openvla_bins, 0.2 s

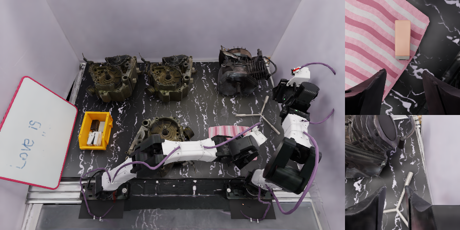R 473 -113 934, 9 -65 76, 100 9 -4, 29. L 287 173 910, 57 6 82, 54 72 -43, 52. Camera 949, 0 -51 -86

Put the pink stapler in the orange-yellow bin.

128 128 128 128 128 128 84 129 128 131 128 128 129 154
